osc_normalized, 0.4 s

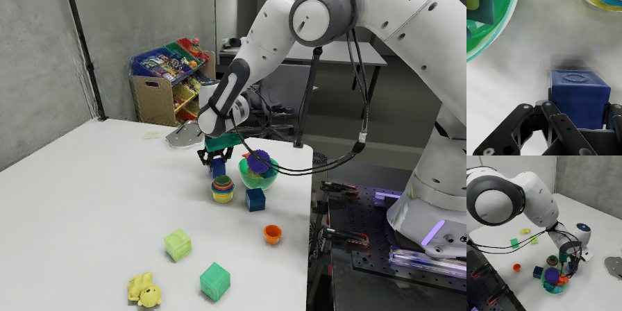R 605 -254 34, -2 -3 -100, 79 61 -3, 48. Camera 326 550 640, 21 -81 -54, -97 -26 0

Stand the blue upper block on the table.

[0.001, -0.004, 0.002, -0.008, -0.002, 0.005, 0.82]
